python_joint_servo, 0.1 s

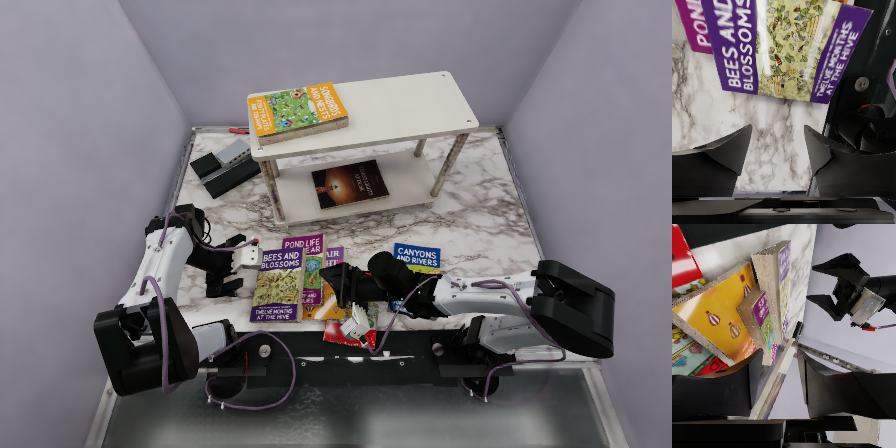R joints 63 80 27 23 -19 -102, 152 50 107, 7 88 -47, 3 47 88, 56. L joints 12 71 47 -73 32 99, 166 286 86, 0 -53 -85, -99 -9 6, 80. Camera -110 43 851, 49 -1 -87, -1 -100 0
right.servo_j([1.099, 1.395, 0.479, 0.405, -0.324, -1.781])
right.gripper.move(0.056)
left.servo_j([0.218, 1.244, 0.814, -1.266, 0.551, 1.722])
left.gripper.move(0.080)

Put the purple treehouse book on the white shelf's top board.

right.servo_j([1.085, 1.466, 0.459, 0.502, -0.376, -1.809])
right.gripper.move(0.057)
left.servo_j([0.221, 1.300, 0.693, -1.138, 0.603, 1.891])
